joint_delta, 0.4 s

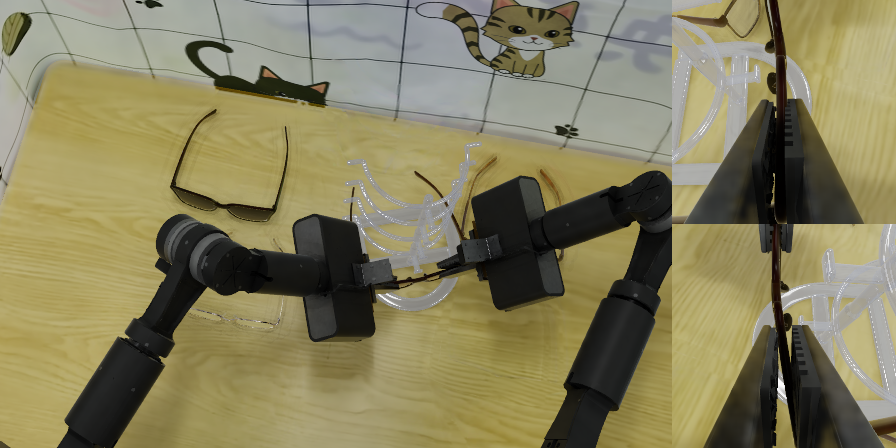R joints -73 105 111 -78 18 111 -123, 476 -121 94, -19 65 -73, 93 36 8, 7. L joints 66 100 109 74 -27 -71 -128, 441 -44 85, 28 -58 -77, -93 -35 -8, 5. Camera 71 -53 1326, 33 7 -94, 19 -98 0

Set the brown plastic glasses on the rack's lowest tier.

R534480485575512461500495 L468483514457470525498495
